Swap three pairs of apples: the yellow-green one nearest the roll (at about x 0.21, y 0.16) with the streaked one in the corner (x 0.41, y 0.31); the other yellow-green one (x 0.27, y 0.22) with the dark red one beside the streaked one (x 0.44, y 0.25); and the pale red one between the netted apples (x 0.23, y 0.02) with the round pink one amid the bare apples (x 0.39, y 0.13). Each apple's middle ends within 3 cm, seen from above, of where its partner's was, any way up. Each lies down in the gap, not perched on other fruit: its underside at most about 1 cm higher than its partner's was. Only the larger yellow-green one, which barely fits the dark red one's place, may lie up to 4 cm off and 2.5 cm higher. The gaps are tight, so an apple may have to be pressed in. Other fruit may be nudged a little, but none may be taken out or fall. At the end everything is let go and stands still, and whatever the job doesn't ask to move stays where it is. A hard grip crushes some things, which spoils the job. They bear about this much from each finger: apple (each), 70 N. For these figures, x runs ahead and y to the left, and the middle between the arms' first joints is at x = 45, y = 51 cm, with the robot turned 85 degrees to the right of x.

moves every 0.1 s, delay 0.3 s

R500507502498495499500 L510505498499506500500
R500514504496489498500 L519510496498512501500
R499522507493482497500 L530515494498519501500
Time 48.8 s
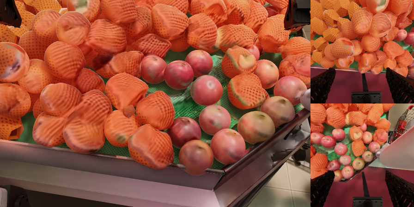C551 R558559334504587550600500493094 L424561346505588548600499491094

R499526510492478496500 L537515493499524501500
R497528512492475496500 L540513492501527500500
R496529512492473496500 L542511491501528499500
R496528512493472496500 L544510491501529498500
R497527512493472496500 L545511491501529498500
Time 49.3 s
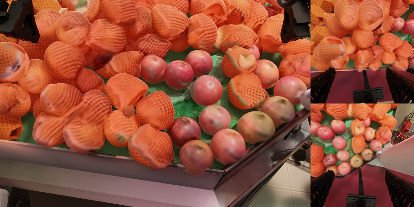C551 R559568336499592540599495513094 L435569343513591539595500468094

R497528512493472497500 L546512491500529497500
R497529511492472497500 L545513491500529497500
R498529510492472497500 L545513491500529497500
R497529509491472497500 L545515491498529497500
R498530508491472497500 L545517491497529497500
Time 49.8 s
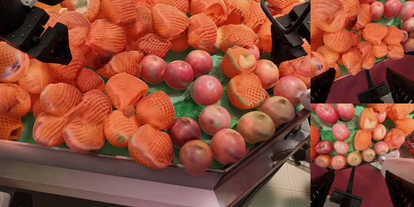C551 R558580340493596527589494544094 L450576340523593530578500438094

R498530508491472497500 L545518492496529497500
R500530507491473497500 L545519490496529497500
R501530506490473497500 L546518490496529497500
R504529505490473497500 L545519488496529496500
R506528505490473497500 L545519488495529496500
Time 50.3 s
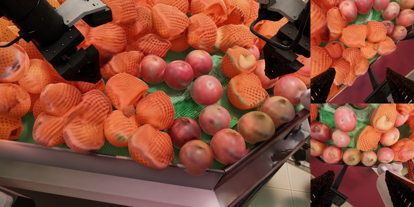C551 R558591344491599513570497571094 L466583337530594516552498415094

R509525505490473497500 L544519487495529497500
R512523506491473496500 L545518487494529497500
R516520507491473496500 L545516487495529497500
R520518506491473495500 L545512488496529496500
R523517505491473494500 L546510489496529495500
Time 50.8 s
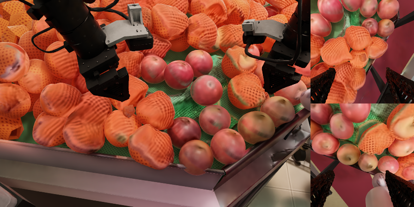C551 R559603346492600498547505588094 L480592334531595501524493403094

R525518502490473494500 L545509488495529495500
R524515500490475494500 L544512487494529495500
R522513499490477494500 L541514485494529496500
R517506496492484495500 L538517483494529496500
R512501494493490497500 L534518483493529496500
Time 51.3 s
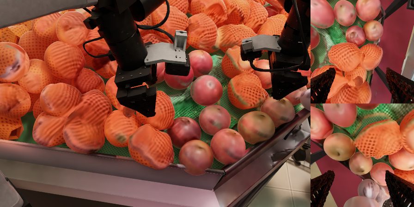C551 R565612350498599489519512597094 L495600331528595487490489401094

R509497493495495498500 L523512485494521497500
R508497493495497498500 L518511485493519497500
R507497493495498498500 L514510484493517497500
R506497493495499498500 L515511484493517497500
R505498492495499498500 L513512483493515498500
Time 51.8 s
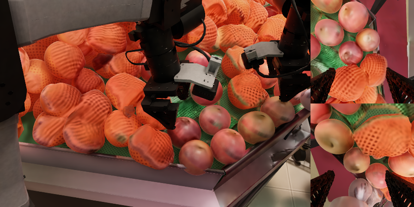C551 R568614351502599486507514599094 L506609329522595477462487409094

R504499491495500499500 L511508484493513498500
R502499492496500499500 L511505486494511498500
R501499495 L510503488494509498500
R500499498 L509504487493509498500
L508504487493508499500
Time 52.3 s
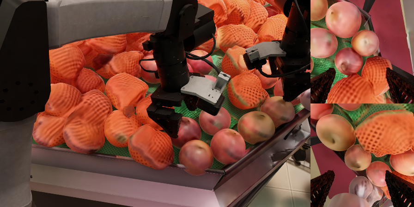C551 R569613349504598483506517598094 L510615327518594472447485416094

L508504486493508499500
L507502486493507499500
L505499487493505499500
L503497488493503499500
L503496488493502499500
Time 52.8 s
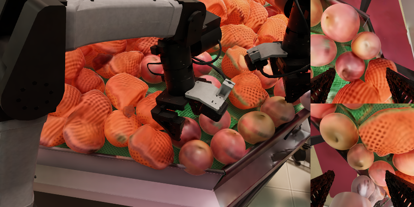C551 R569613349504598482506518598094 L512618326515594470441485421094

L502497488493502499500
L502497488493502499500
L501497488494502500500
L499498490495501501500
L497499492496501502500
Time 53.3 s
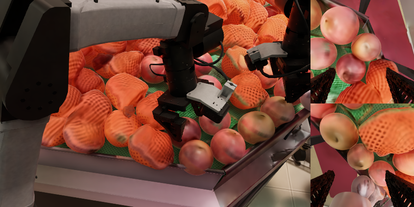C551 R569613349504598482506518598094 L513617326517594469440485422094

L496499495497500502500
L497500498
hold
hold
hold
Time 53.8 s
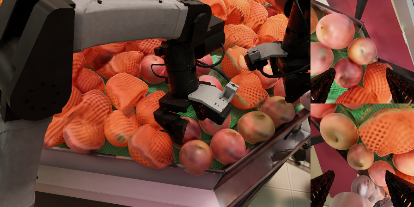C551 R569613349504598482506518598094 L513617323515592464439480423094

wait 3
R502510499 L502508497
R504519497 L504517493
R506529494 L506525489
R508535491 L508531487
R508532494 L510530491
R506529497 L511529494503498497500
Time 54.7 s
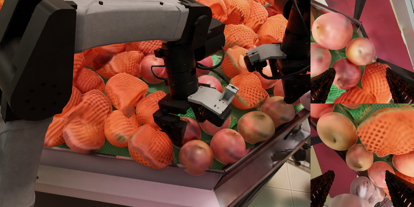C551 R570618348504598480506519598094 L512621320513592462438478425094

R504526499503498500500 L511527496503497497500
R504526498 L510526496502498497500
R504519498 L509519499502498498500
R504513498 L506514501502498499500
R504508498 L503511501501497499500
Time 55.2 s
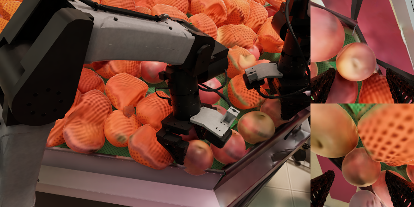C551 R571627346504598481506519598094 L514628316514592463438479425094

R504508498 L501509501
R504507498 L501508500
R504506498 L500508500
R504505498500501500493 L499506500501498501493
R504505498500501500493 L497505500501499502493
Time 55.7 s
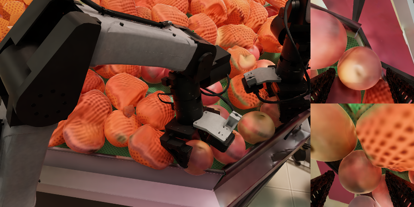C551 R571629346504598482505518598094 L516630316516592463437480424094

R504504497499501500486 L497504501501499502486
R503503495498501500486 L497505502502500501486
R502502497499501499486 L497505502502501502486
R501502499500501499486 L495506501502501502486
R501502499500501499493 L495505501502502502493
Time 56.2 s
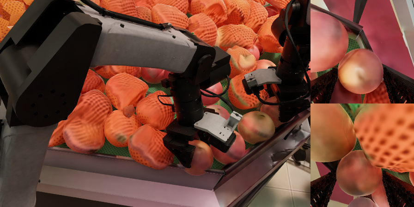C551 R571630346504598482505518598081 L517630316518591463440480423078

R501502499500500499493 L495505501502502502493
R501502499499500499493 L495505501502502502493
R501501499 L495505501502502502490
R501501499 L495505501502502502490
R501501499 L495505501502502502490
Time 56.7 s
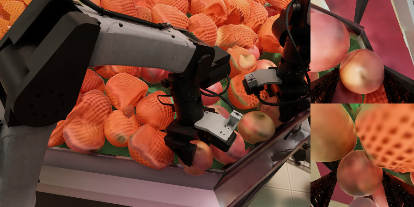C551 R571630346504598482505518598081 L517630316518591463440481422078

R501491499 L495505501502502502490
R500480499 L495505501502502502490
R500466499 L495505501502502502490
R500453500 L495505501502502502490
R499441500502503500490 L495495502502502502490
R497436499505505501490 L496484503502502503490
R496433501510509501490 L496471504502502502490
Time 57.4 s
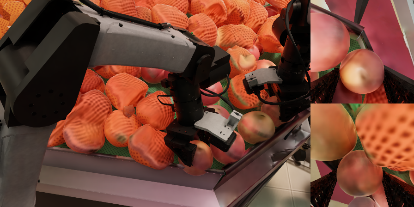C551 R572627346505598482505518598081 L517630316518591463440481422078

R495427503514512501490 L496458505502502502490
R494430511516515502490 L500446506502499500490
R493436518517516503490 L501438507502497497490
R494449527517516504490 L502433507503493495490
R494458533517516504490 L503429506504491493490
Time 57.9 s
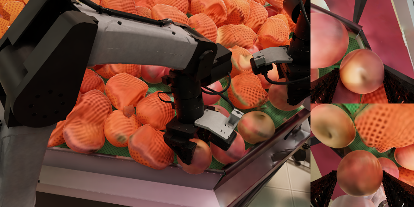C551 R573612349505599490514509599081 L516626316515592463440479423078

R494464538517516505490 L504422507505489491490
R493469543517515505490 L505418507505488490490
R493475548517515505490 L512423509504486490490
R493475551518515505490 L517431511503485490490
R493473554520514505490 L525445513502485490490
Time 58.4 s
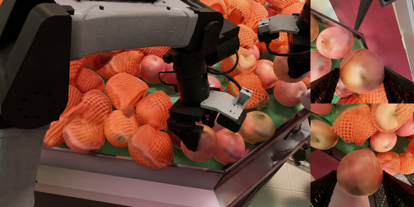C551 R574601361505600506533492594081 L519612318520592467447483417078

R493470556522514505490 L532456515502486490490
R493469553521513505490 L537468516501486491490
R493469549520512504490 L541477517500487492490
R492472537517508504490 L543479516501488492490
R491474525514504503490 L545475516502488490490
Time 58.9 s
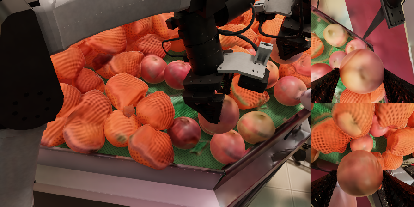C551 R575600377506598519550480584081 L530597326534591477463491408078

R491474518511502503490 L544473517504488487490
R491474517511500502490 L544473518506488484490
R491474516511500502490 L545477521507488483490
R491475515510499502490 L552478526509488480490
R492477514509499502490 L555482528509488479490
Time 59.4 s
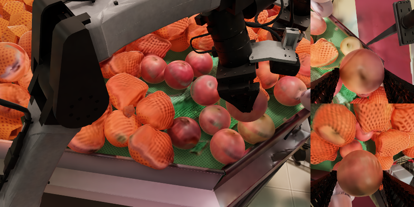C551 R576599381506597523555477580081 L543599331540590482477492403078

R494481511508499502490 L555483529510488479490
R494490506504499501490 L545478524509491481490
R494496501 L542477522509492482490
R494497500 L539477521508493483490
R495497500 L538477520508494483490
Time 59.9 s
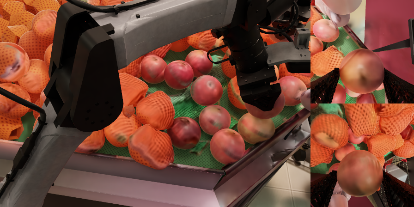C551 R576594385507595530556471578081 L555604336549586491489497401078

R497497500 L536476519508495483490
R499497500 L534471518509496483490
R500497500 L531469516509497484490
R500497500 L529471514509497485490
R501498499 L528471514508498485490
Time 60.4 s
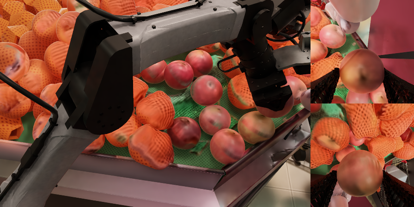C551 R574594385506595531555472578081 L561608340554584497497498400078

L528470514508498485490
L527471514508498486490
L525471513508498486490
L523467511508499486490
L522463511508500486490
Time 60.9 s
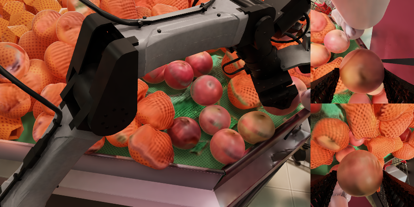C551 R574594385505595531555471578081 L564610341557582500500500400078

L520463510508500487490
L519464509508500488490
L519464509508500488490
L518465509507501488490
L516468508506501489490
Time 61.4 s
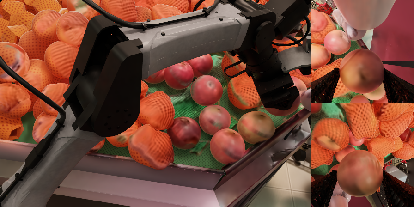C551 R574594385505595531555471578081 L566610342558581502502501400078

L511477506505501492490
L505487503502501496490
L501494500
L500495500
L498499499
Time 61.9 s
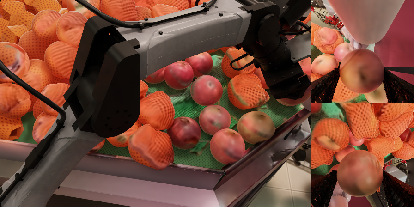C551 R574593385505595531555471578081 L570603344565575506502506400078

R500502499 L498502498
R500502499 L497503498
R500502499 L497503498
R500502499 L498503498
R500502499 L498503498
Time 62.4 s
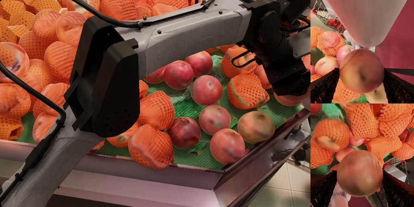C551 R574593385505595531555471578081 L571601345567574507502507400078

L498503498
L498503499
L498502499
L499502499
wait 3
L501510501
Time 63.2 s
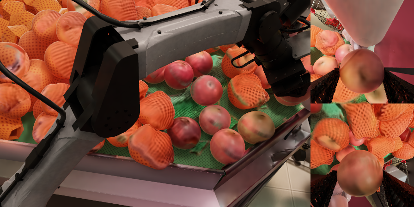C551 R574593385505595531555471578081 L571602344566575505501506400078

L502518501499499502490
L504529502499499503490
L506538503498499503490
L507544504498499504490
L506544504498499504490
L505539503499499503490
L506532504500499502490
L506522504503502501490
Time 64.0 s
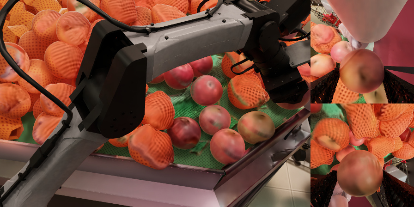C551 R574593385505595531555471578081 L571613344562579503501503400078

L506516504505504500490
L505516503509510501490
L505515503513515501490
L505519504511512501490
L505521504508508501490
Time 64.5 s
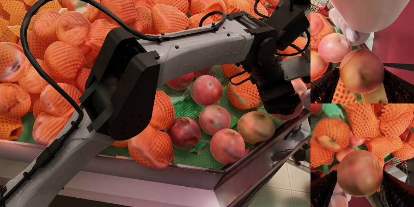C551 R574593385505595531555471578081 L571618344560580502497504400078

L505517504505504500490
L505513503495491499490
L504510503485478499490
L504514503482474499490
L503517503482474500490
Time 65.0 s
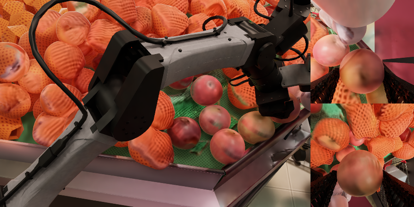C551 R574593385505595531555471578081 L571621344559581501489509401078

L503518502485479500490
L503519502490485501490
L503520502494490501490
L503520502496494501490
L503518502504504501490
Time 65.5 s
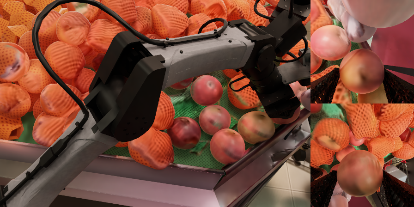C551 R574593385505595531555471578081 L571623344559581501512493401078

L502516502512514502490
L502513502511513501490
L502511502509509501490
L502511502505505501490
L502511502503502501490
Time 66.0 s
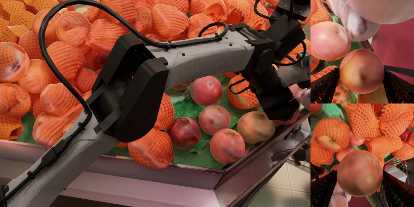C551 R574593385505595531555471578081 L572625344558581501505497400078

L502511502
L502511502
L502510502
L501507501
L500503501
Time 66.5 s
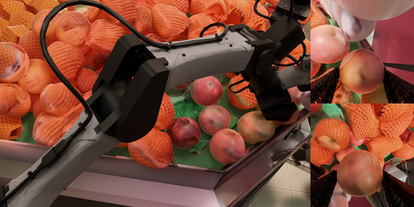C551 R574593385505595531555471578081 L572626345558581501501500400078

L500503501
L500503501
L500502500
L499502500
L499502500
L499502500
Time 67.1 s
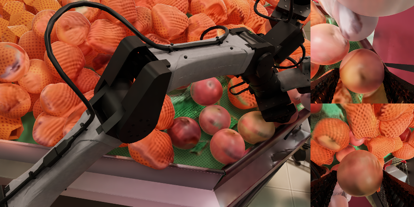C551 R574593385505595531555471578081 L572628345558581501501501400078

L499502500
L499502500
L499502500
L499502500500500500518
L499502500500500500518
L499502499500500501513
L496504498
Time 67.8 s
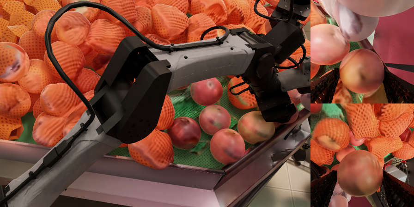C551 R574593385505595531555471578081 L573627345558581502501502400081

L494493497499500502500
L492482497
L489469496499500500500
L487455496500500499500
L481442495501500499500
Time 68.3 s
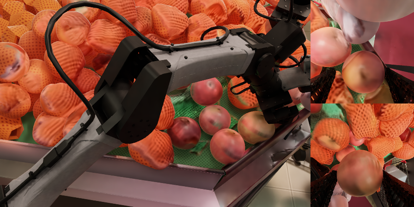C551 R574593385505595531555471578081 L573627345559581503501503400094

L475433494501500500500
L466436492502501505500
L458447489503501510500
L451460486503501516500
L446466485503501518500
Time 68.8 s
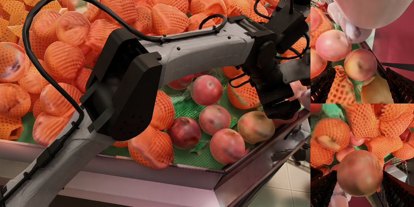C551 R574593385505595531555471578081 L569616344559581503501503400094

L444467484503502519500
L443465482503502519500
L442466481503503520500
L441468480503503520500
L441473480503503521500
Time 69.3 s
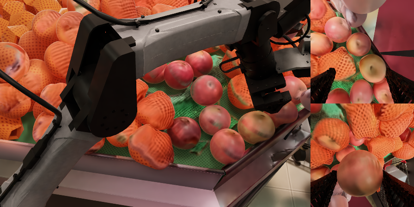C551 R574593385505595531555471578081 L555608341542591506500506400094

L439477480503503522500
L438486481502503522500
L436495481502503523500
L437501483502502522500
L442501485503502520500
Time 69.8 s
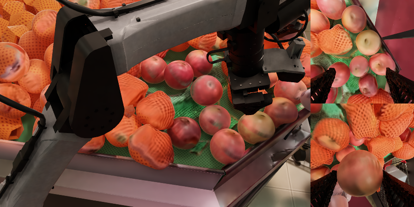C551 R574593385505595531555471578081 L540605336521597509496510401094

L456494489503502514500
L463493492503503510500
L467494493502502508500
L469496494502502507500
L477494497503502504500
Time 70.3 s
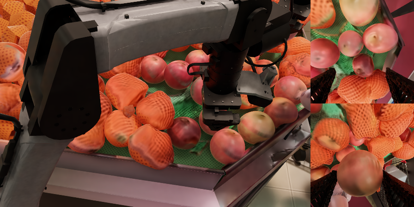C551 R574593385505595531555471578081 L523612331499600509492509401094

L482493499503502502500
L486492500502502500500
L488491501
L488490502
L488491501
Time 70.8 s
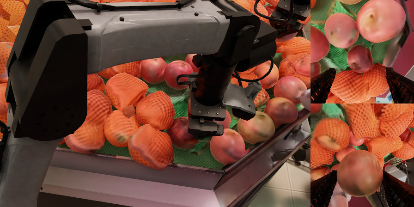C551 R574593385505595531555471578081 L517616330493599510491509401094

L488491501
L488489502
L489486502
L489483502
L489483502
